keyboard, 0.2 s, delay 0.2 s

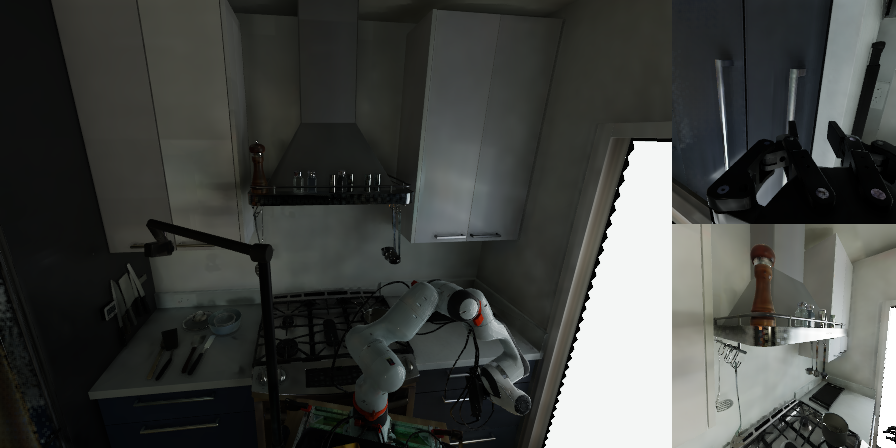R 631 1068 1097, -10 49 86, -11 -87 48, 38. Camera 1051, 0 29 96, 100 -1 0

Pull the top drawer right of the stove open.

> d1 f6 w4
